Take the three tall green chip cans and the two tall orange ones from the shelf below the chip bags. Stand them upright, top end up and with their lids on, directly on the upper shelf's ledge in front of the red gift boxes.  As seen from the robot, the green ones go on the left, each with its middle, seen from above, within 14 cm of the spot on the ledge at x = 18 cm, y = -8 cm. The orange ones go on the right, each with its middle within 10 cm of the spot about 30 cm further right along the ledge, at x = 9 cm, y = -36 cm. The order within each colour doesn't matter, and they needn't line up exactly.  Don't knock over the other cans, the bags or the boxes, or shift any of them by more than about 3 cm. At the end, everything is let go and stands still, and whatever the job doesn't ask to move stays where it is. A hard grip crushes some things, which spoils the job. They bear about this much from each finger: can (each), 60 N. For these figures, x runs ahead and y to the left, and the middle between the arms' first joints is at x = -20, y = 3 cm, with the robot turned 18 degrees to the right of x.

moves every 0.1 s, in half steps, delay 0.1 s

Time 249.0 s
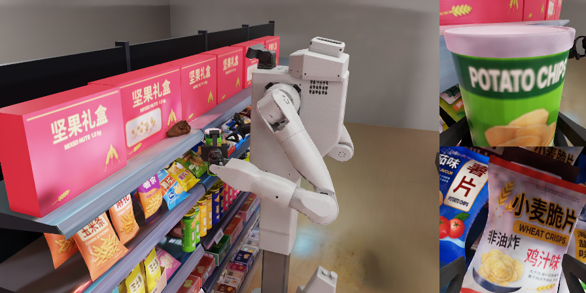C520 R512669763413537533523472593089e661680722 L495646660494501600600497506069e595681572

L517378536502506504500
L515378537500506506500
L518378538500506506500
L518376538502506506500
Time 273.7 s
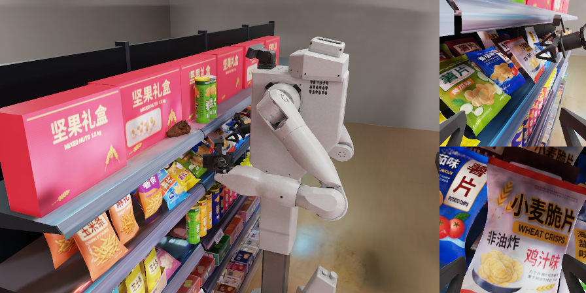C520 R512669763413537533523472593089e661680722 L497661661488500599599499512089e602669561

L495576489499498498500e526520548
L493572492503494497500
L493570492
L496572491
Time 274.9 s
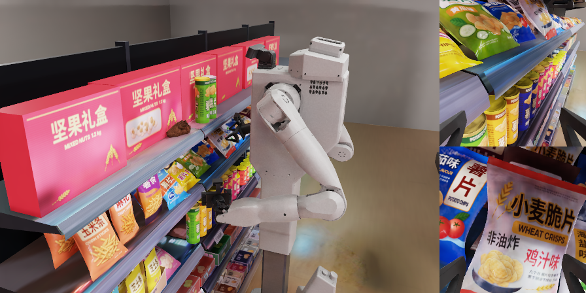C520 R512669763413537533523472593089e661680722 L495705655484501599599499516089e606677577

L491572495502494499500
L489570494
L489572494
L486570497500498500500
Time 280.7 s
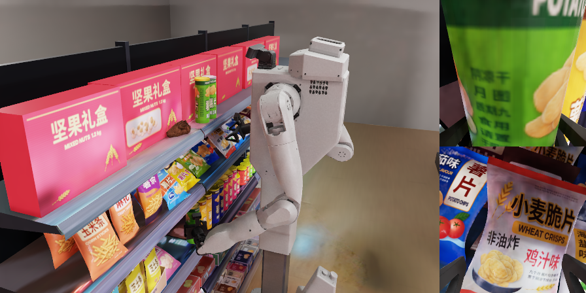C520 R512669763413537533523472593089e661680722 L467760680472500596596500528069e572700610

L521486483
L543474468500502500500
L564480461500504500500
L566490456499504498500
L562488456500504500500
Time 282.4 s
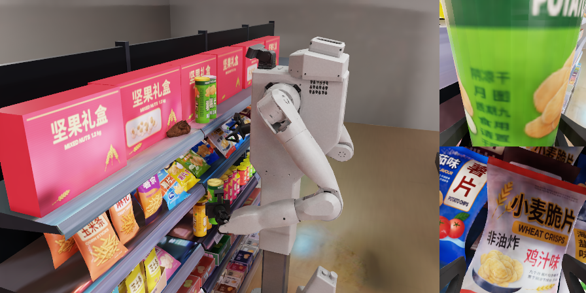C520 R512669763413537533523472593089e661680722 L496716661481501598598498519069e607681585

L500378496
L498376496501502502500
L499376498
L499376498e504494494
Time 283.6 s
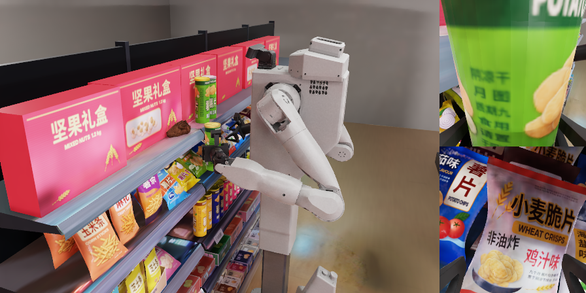C520 R512669763413537533523472593089e661680722 L494645657483501599599497517069e601680577

L500374500
L500374500502504504500
L501374502500504506500
L493376509500500506500
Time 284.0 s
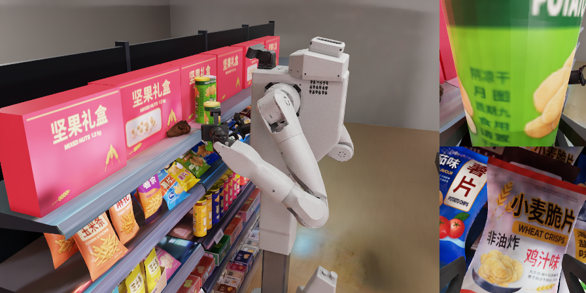C520 R512669763413537533523472593089e661680722 L493622656484500599599497516069e584686575

L485374517500498504500e316514471
L473398535500490504500e327504473
L465422551498486505500e337496480
L459454564498482505500e370496494
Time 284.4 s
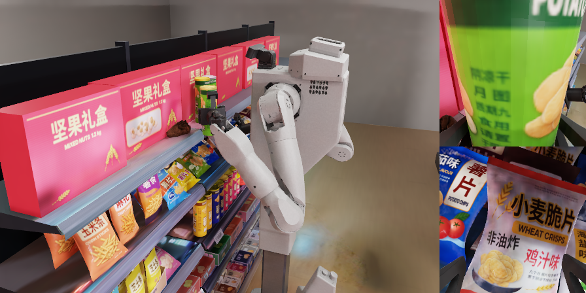C520 R512669763413537533523472593089e661680722 L488606659479500598598496521069e561690573

L459476569498480505500e403498505
L462490561500482504500
L465496553500484504500
L478494531502488504500e462488487
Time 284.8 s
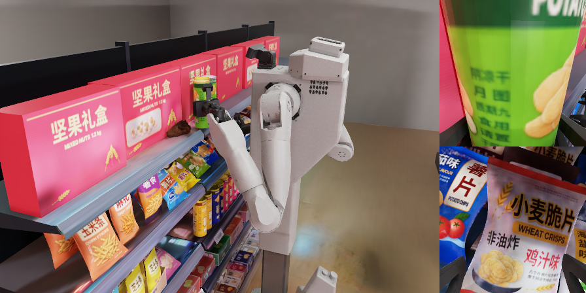C520 R512669763413537533523472593089e661680722 L480604672466502594594498534069e543689574

L481490527503490503500e462478470
L477502529499490503500
L481502534499492503500
L484490519503494503500e464484485
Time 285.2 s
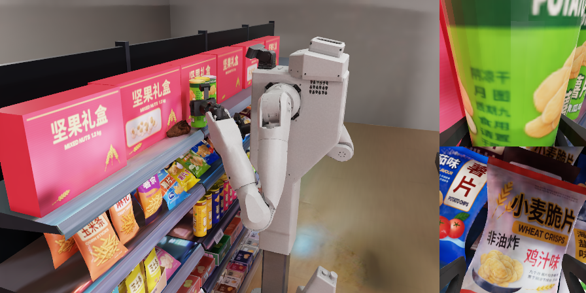C520 R512669763413537533523472593089e661680722 L475605679459502591591499541069e536687572

L486498512503494501500e475470459
L492508512499496503500
L493514509
L495508509e489470457
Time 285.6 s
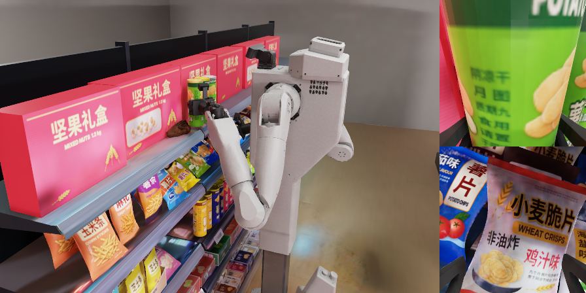C520 R512669763413537533523472593089e661680722 L473605682455501589589500545069e531684568

L494508507502496499500e483460447
L494512507
L495510509
L496504506501498502500e487474473
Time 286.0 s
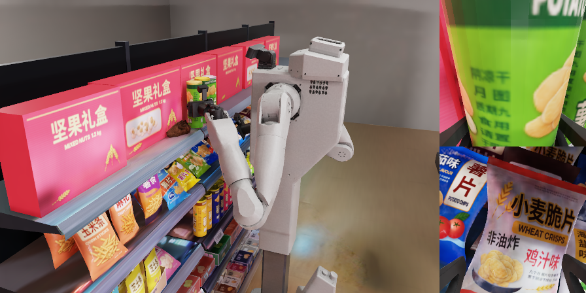C520 R512669763413537533523472593089e661680722 L472607683453501588588499547069e530679561

L497502503e487476473
hold
hold
hold
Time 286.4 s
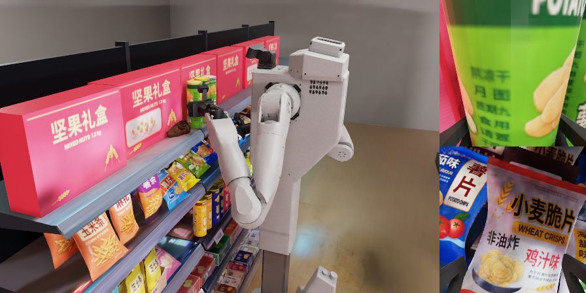C520 R512669763413537533523472593089e661680722 L471607684453500588588500547069e528676558

hold
L499500498500500500522
L499500498500500500522
L500502500500500500515
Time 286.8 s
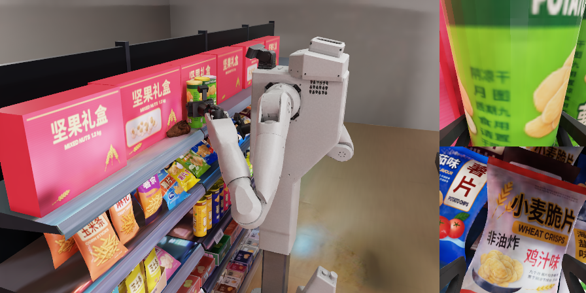C520 R512669763413537533523472593089e661680722 L471607684453500588588500547082e528676558

hold
hold
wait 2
L514500475
L527500450
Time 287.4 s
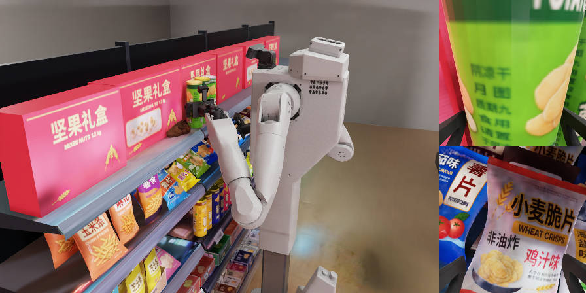C520 R512669763413537533523472593089e661680722 L471607683453500588588500547089e530676557

L538506435499502498500e602466433
L551512434498508496500e624462433
L557514427498516496500e643458438
L565516420499524498500e662460447
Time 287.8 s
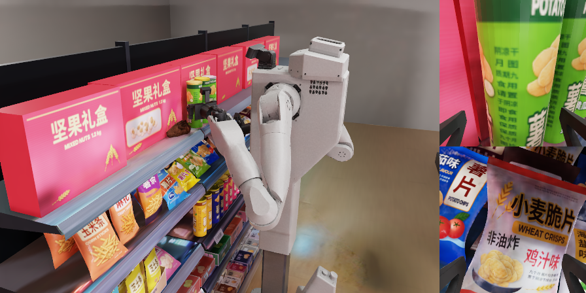C520 R512669763413537533523472593089e661680722 L475607674454500589589500546089e542673551

L573520414499530498500e677460457
L579524408499536498500e684462471
L583536406498540496500e690464485
L585550405497542497500e691470503
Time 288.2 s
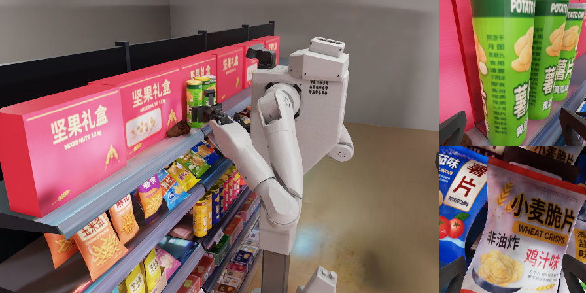C520 R512669763413537533523472593089e661680722 L483608667465499594594500535089e559670546

L574572416497536497500e686480522
L559590428497526497500e673488538
L541600453498516496500e648500552
L523600476500504496500e618508558
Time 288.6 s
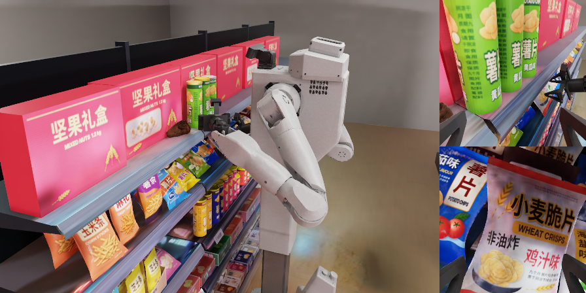C520 R512669763413537533523472593089e661680722 L493617657482500598598501518089e580668549

L507588495e584514559
L502572504
L500566506
L502570506e547516552
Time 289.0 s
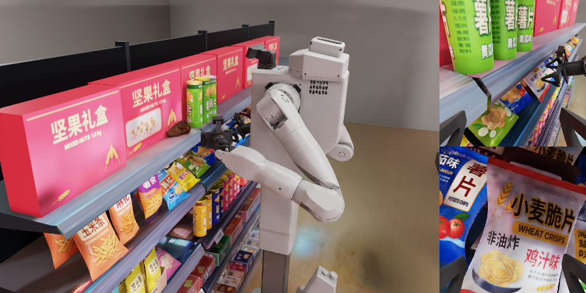C520 R512669763413537533523472593089e661680722 L495634656483500599599500517089e597670559

L504572505e548524565
L498568505503494501500
L499568507
L502570506e532510547
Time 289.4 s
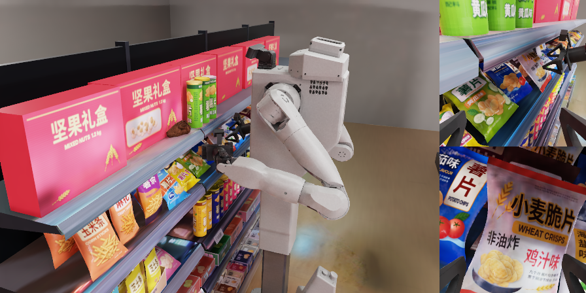C520 R512669763413537533523472593089e661680722 L496649657482500598598500518089e605672568

L502572506e531516556
L497568508504494498500
L499566509
L500568506
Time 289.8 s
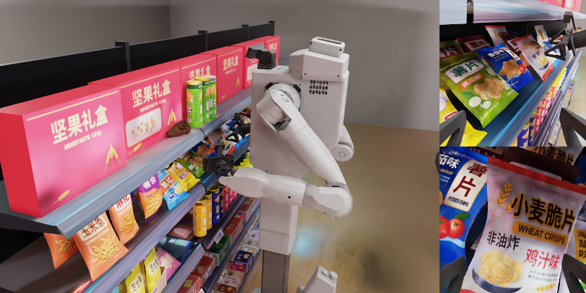C520 R512669763413537533523472593089e661680722 L497664659481500598598499519089e611674576

L502572506e518514549
L503572507e519516557
L497566510
L498566512503496501500
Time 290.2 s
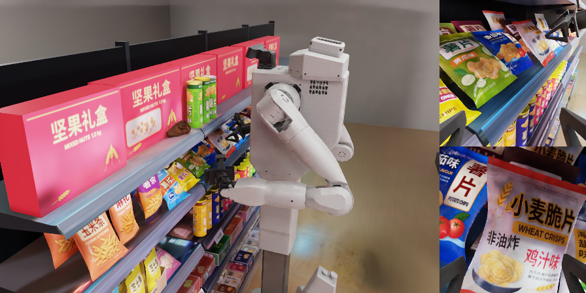C520 R512669763413537533523472593089e661680722 L498678660481501598598499519089e614675583

L499570507
L500570506
L502568510e502516542
L499568509e501518545
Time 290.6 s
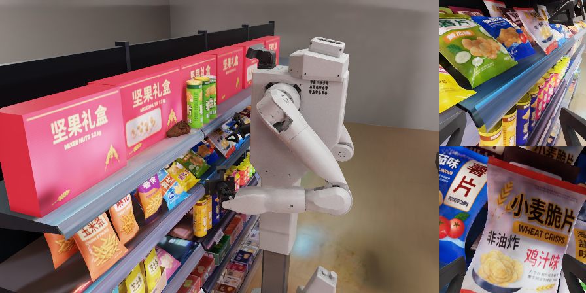C520 R512669763413537533523472593089e661680722 L498693661480501598598499520089e615677587

L496566512502496499500
L498568512
L499570509
L497570510
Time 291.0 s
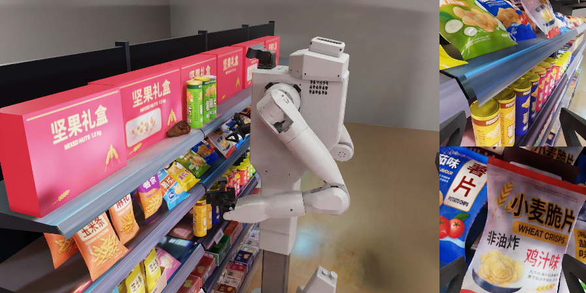C520 R512669763413537533523472593089e661680722 L499707663479501598598499521089e614679593

L496570512503496501500
L494568511
L492568512e476516505
L487568512500498500500e471518499
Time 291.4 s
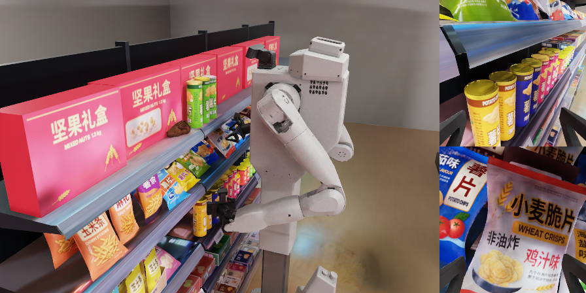C520 R512669763413537533523472593089e661680722 L499721665478500598598499522089e611682597

L483568511498496501500
L479566511
L469562515501494502500
L462560518503494501500
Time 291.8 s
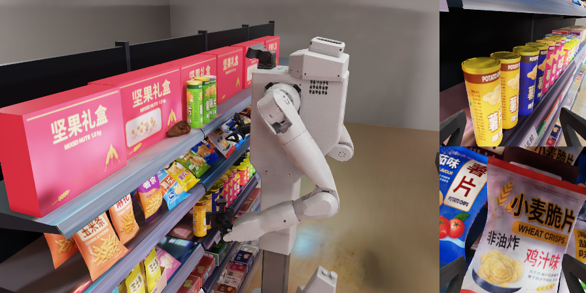C520 R512669763413537533523472593089e661680722 L497736667476501597597499524089e606686598

L458550519503494501500e452526509
L457536517501494502500e455522501
L465528510
L475514502
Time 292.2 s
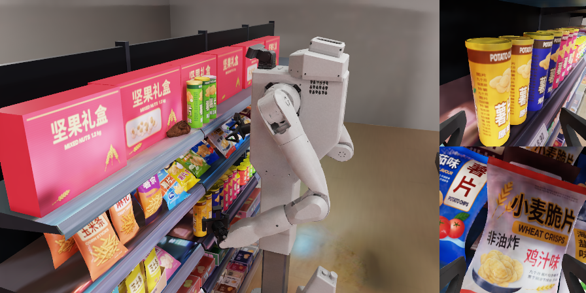C520 R512669763413537533523472593089e661680722 L491746671473500596596498527089e598690601

L477512503500496500500
L480514504
L483516505
L481510506501496502500
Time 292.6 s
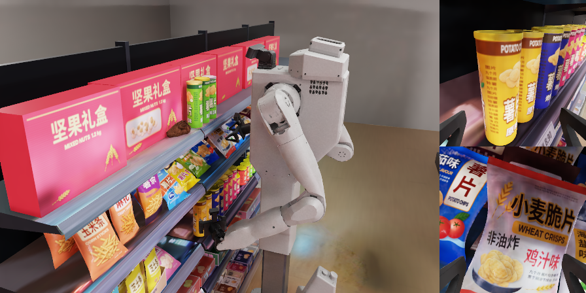C520 R512669763413537533523472593089e661680722 L488749671472501596596498528089e595692602

L481506506
L485508506e485506495
L485508506e484504492
L486508502
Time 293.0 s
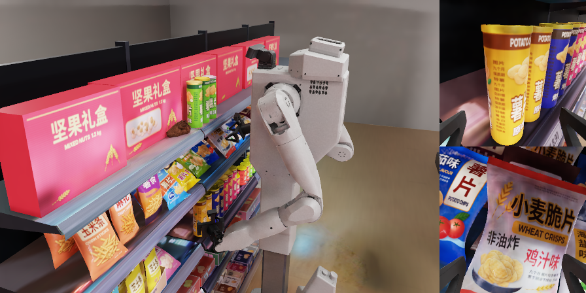C520 R512669763413537533523472593089e661680722 L485751672470501595595498530089e593693603

L487502501
L492498501
L494496500
L496498500
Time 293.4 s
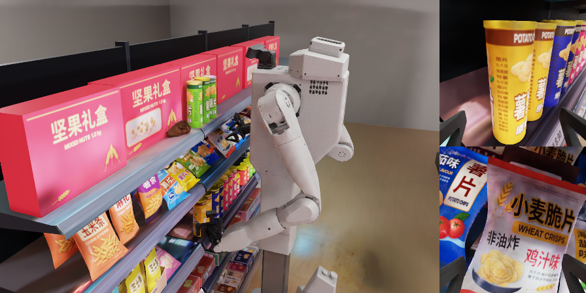C520 R512669763413537533523472593089e661680722 L484752672470501595595498530089e591694602

L496498502
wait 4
L490500523
L480500547
L472496565
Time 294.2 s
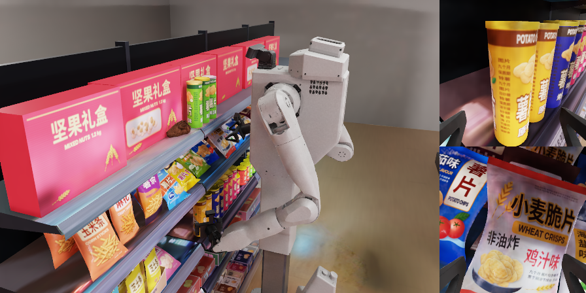C520 R512669763413537533523472593089e661680722 L482752674469501595595499531089e590694604

L472494570
L477498561
L483500548e480508510
L487500538e483506500
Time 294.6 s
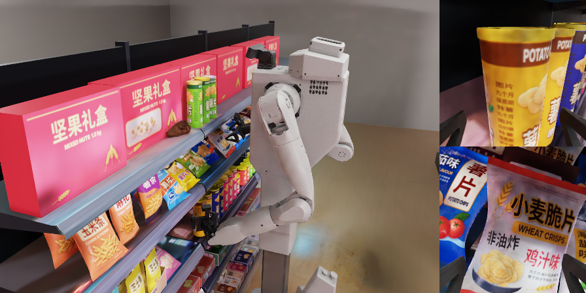C520 R512669763413537533523472593089e661680722 L477751687469499595595500531089e585697610

L495502519
L491504510
L492506512
L494504517
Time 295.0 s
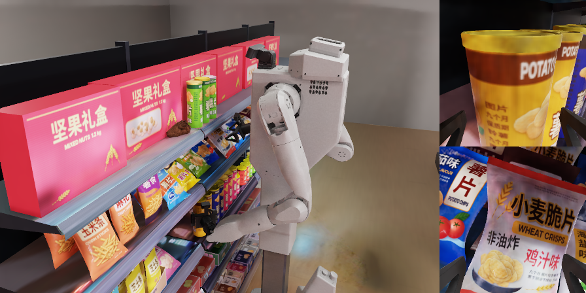C520 R512669763413537533523472593089e661680722 L477751692470499595595500530089e583698610

L492500518e490502496
L494500517e491502493
L497502514
L493504509
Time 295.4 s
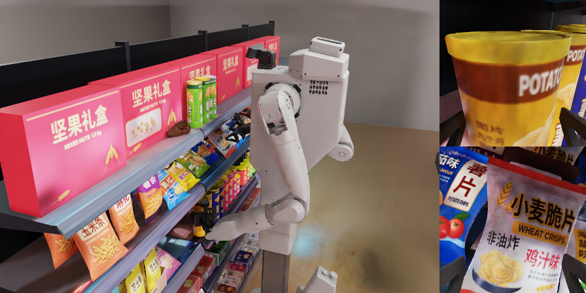C520 R512669763413537533523472593089e661680722 L476751696471499596596500529089e581698611

L494502507
L498502505500498500494
L501502502500498500494
L503502501499500498489e500500494
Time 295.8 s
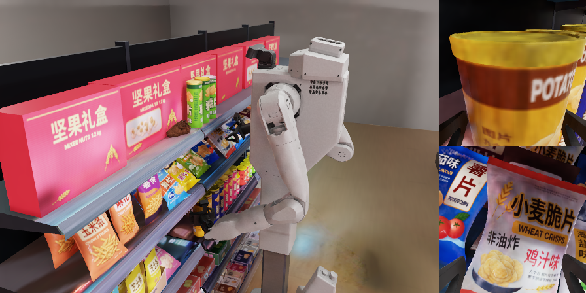C520 R512669763413537533523472593089e661680722 L474751697470500595595500530085e580698611

L503502501499500498489e499500492
L501502497498500501489
L499502498500500500489
L500500500500500500489
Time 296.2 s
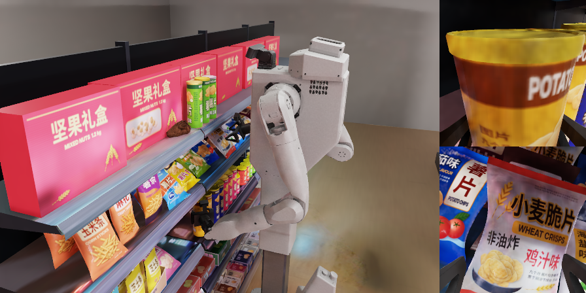C520 R512669763413537533523472593089e661680722 L474751696469500595595500531070e580698611

L501500502500500500489
L500500500500500500494
L500500500500500500494
L500500500500500500494
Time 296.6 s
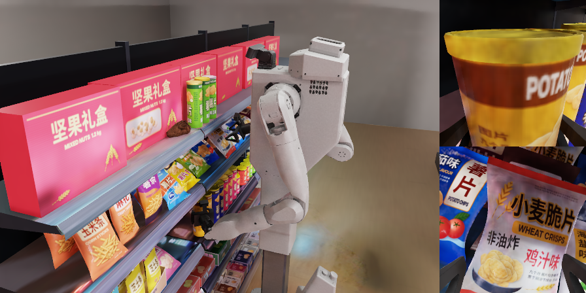C520 R512669763413537533523472593089e661680722 L474751696469500595595500531069e580698611

L500500500500500500505
hold
hold
R520498492498492505500 L518488486
R542496481497482508500 L536476472500504500500
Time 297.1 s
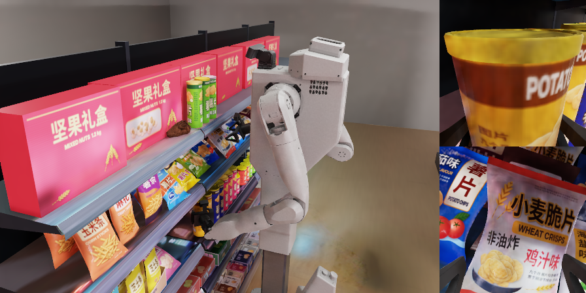C520 R512669763412536532523472593089e663678722 L475751696469500595595500531069e581698610

R559504476496478506500 L558478462
R561506469494476507500 L565488459499506498500
R557508466493476509500e571418463 L564488461500508500500
R556510462493474509500e551434430 L562486462501508502500
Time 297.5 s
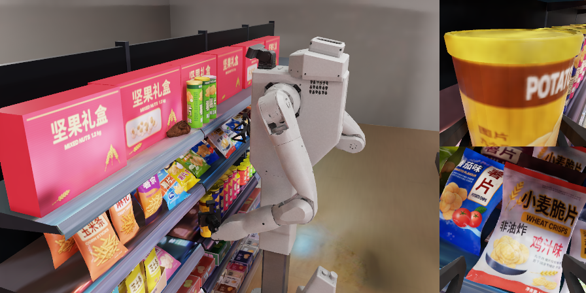C520 R521668759406530518510476596089e675667719 L486749690473501596596498527069e589695603

R546522460490474506500 L557476464501506502500
R535528458490476506500 L557470466503506501500
R517534461490480508500e468510394 L557460475502508499500
R511534457490480508500e474510431 L553454481500510500500
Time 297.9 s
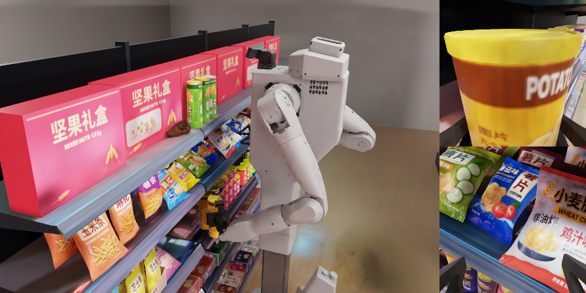C520 R529671749403525496491482598089e679659704 L497745684477501597597498523069e597690596

R501538461490482506500 L541440494501510502500
R497536460491480504500 L531432502501508502500
R495536455491478504500e484516492 L520428513503508501500
R495536457493478505500e478520483 L516426517503508501500e510484472
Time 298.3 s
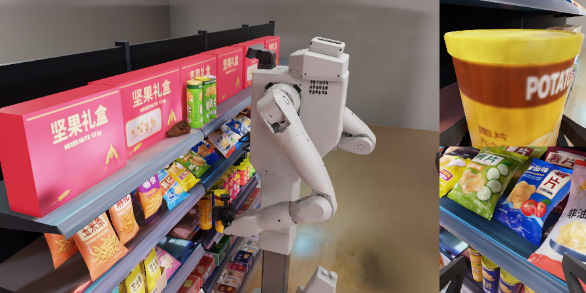C520 R529678740404521480477488597089e676661697 L504734682483502598598498517069e603685590

R492534458492482507500 L512428519501508502500e505488474
R492536458491482506500 L511426521501508502500
R494536457491480504500 L508428520501506502500
R495536457491478506500e482522503 L510428524503506501500
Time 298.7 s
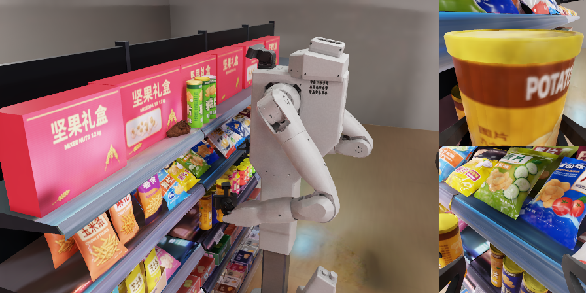C520 R528685731407515466465492593089e673664697 L506721686488502599599499512069e604683586

R495534457493478505500e478524498 L512426525503508501500
R492534460491482506500 L509428522503508501500
R493534455491480506500 L508428520501506502500
R494536457491480506500 L509428522501508502500e491498484
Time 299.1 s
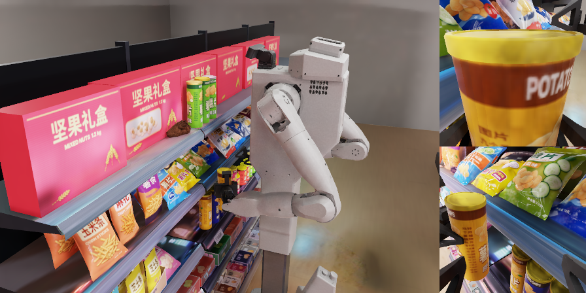C520 R527692722413510452451496587089e670668698 L508708690492502600600499508069e604682584

R495522476495488504500 L509450516e490500485
R496518480497490503500e482516499 L507458512
R497520476497488503500e482516499 L503456512502502499500
R496522474494488502500 L503450514503504501500
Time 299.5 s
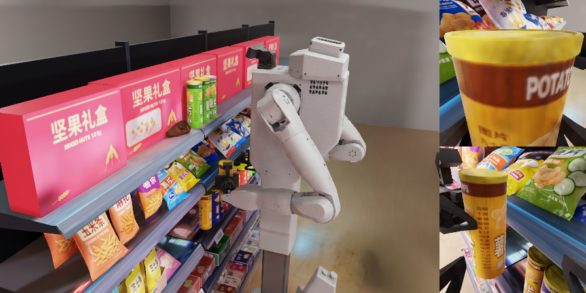C520 R527697716418506443442497582089e668671701 L510699693496502600600499504069e603682582

R496514484496492502500 L502466510
R497508488497494503500 L502472510
R499510487497494503500 L503474507503504501500
R498512486498492501500 L504470509e488502492
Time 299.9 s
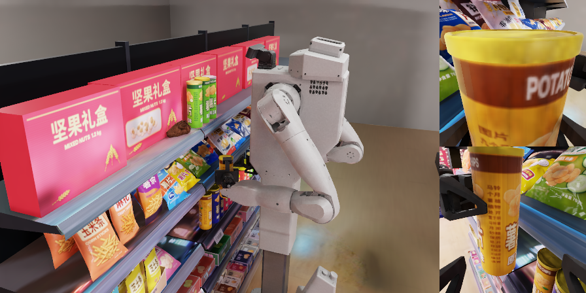C520 R526700712421503438438499579089e665673702 L510693695497502600600499503069e603682582

R497510488498494501500 L501474508
R498508490498494501500e489508494 L500476506
R498508490e488508492 L500476504500502500500
R496506491498496501500 L500476506
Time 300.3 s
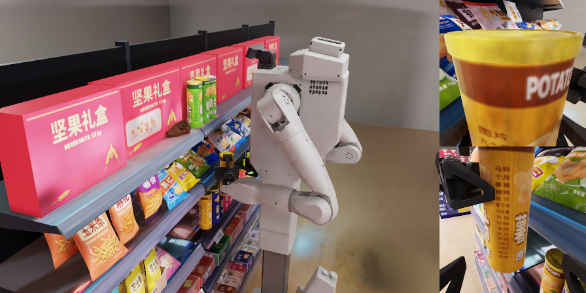C520 R527702710425502434434499575089e664675703 L510690696499502600600499501069e601682581

R497506493 L500476506
R498506496 L502484506
L502490504
L501494502
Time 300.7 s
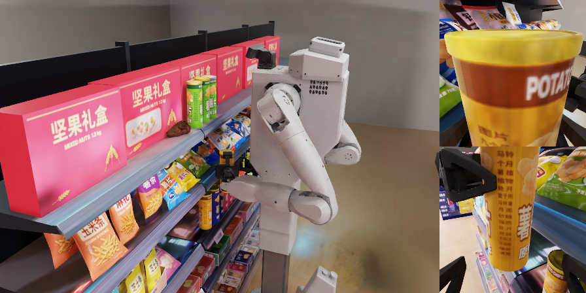C520 R526702709425501434434500575089e663676702 L511688697499502600600498501069e601683581

L498494501
L498492501
L501492502
L500494500
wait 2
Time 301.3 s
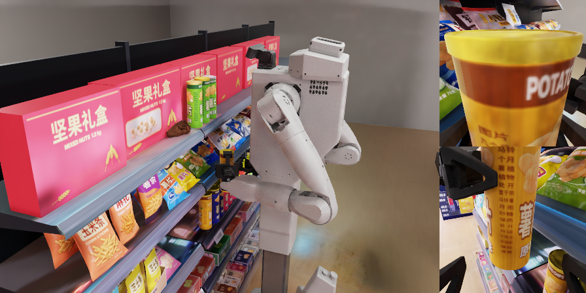C520 R526702708425501434434500575089e663676702 L511687697499502600600499501069e601683581

hold
R484500483
R469500467
R458498461
R455496464
R459498469
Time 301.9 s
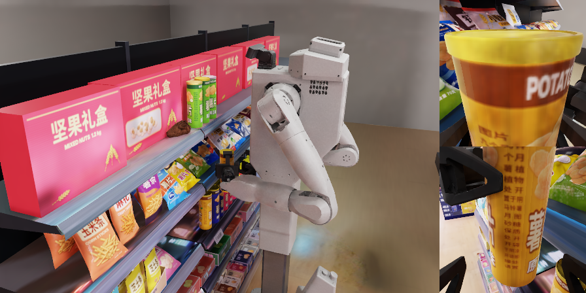C520 R521703702426501432432500574089e660678700 L511687697499502600600499501069e601683581

R466498475e482514503
R471498482e487512510
R485502491
R487502494
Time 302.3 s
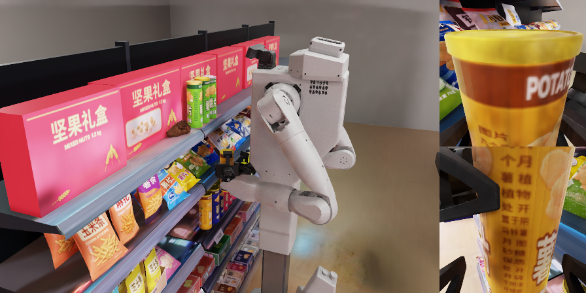C520 R515702696426500433433500574089e656680699 L511687697499502600600499501069e601683581

R486502493
R485502491
R485498491e494508513
R486500493e495508515
